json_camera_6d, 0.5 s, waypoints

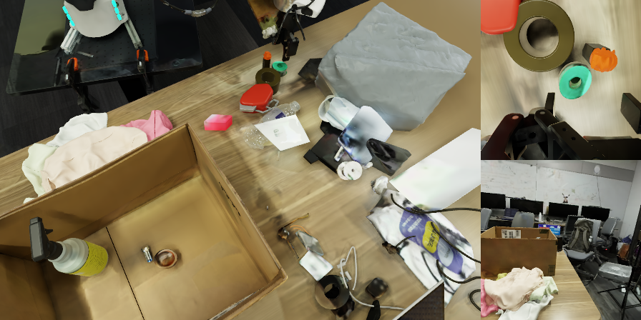R 128 -343 964, -1 44 90, -30 -86 42, 66. Camera 797, 0 -45 -89
{"arm": {"position": [0.128, -0.343, 0.964], "rotation": [-0.954, 0.263, -0.144, -0.299, -0.857, 0.420], "gripper": 0.066}}

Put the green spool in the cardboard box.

{"arm": {"position": [0.130, -0.306, 1.022], "rotation": [-0.978, 0.182, -0.098, -0.207, -0.875, 0.437], "gripper": 0.066}}
